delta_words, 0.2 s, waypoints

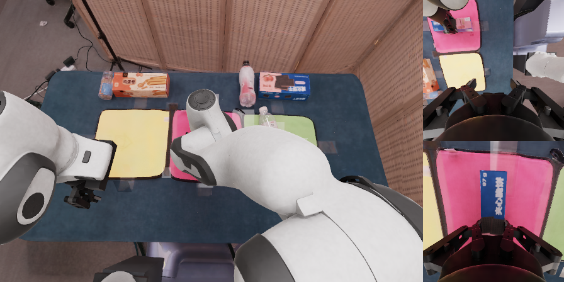R -24 809 287, 0 100 0, 100 0 1, 45. L -269 546 101, -1 100 -5, -9 -5 -99, 85. Camera 842, 0 94 34, 100 0 0

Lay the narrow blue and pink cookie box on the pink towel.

R down 3 open 40 L right 0
